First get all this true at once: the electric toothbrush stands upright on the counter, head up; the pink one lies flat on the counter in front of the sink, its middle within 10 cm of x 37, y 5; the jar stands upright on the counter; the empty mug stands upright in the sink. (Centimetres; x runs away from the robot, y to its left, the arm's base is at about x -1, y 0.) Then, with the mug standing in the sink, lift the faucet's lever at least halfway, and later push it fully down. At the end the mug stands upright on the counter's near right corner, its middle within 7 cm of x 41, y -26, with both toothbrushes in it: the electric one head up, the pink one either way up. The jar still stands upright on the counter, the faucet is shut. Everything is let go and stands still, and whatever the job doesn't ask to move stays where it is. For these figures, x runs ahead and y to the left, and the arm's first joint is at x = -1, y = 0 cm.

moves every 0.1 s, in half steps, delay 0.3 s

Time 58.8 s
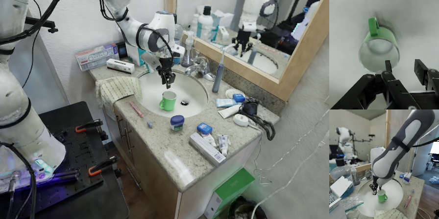C544 R506657450505600498448504585040e442517384

R499502496
hold
hold
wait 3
R502532500
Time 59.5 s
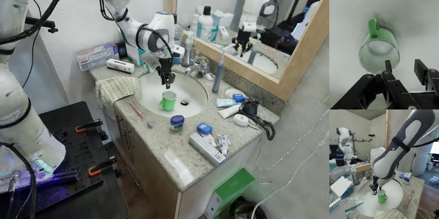C544 R505657450504600498448504585040e442517384

R504566499
R506574501
R509572504
R512556510
R515542513
R518524515
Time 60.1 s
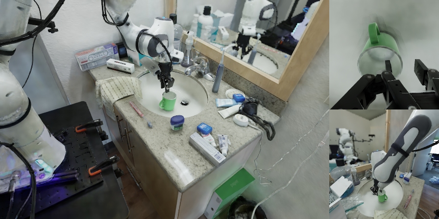C544 R504664448503600497448504585040e443520386

R518514515
R516508515
R515506513
R513506513502500498460
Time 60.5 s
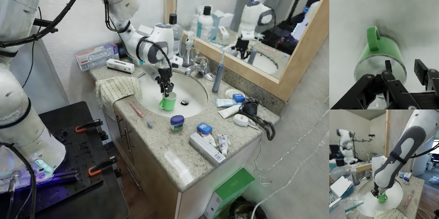C544 R504670448503600497448504585040e445523388

R512508510502500498460
R508508507502500498463
R505506503500500498473
R502502500500500498483
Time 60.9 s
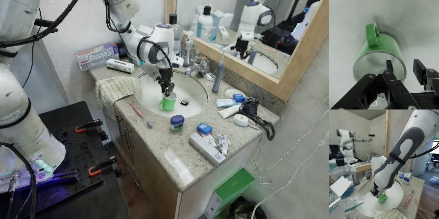C544 R505670449504600498448504585032e446524388

R500500500500500500493
R500498500500500500495
R498498500500500500495
R499438494500500500495
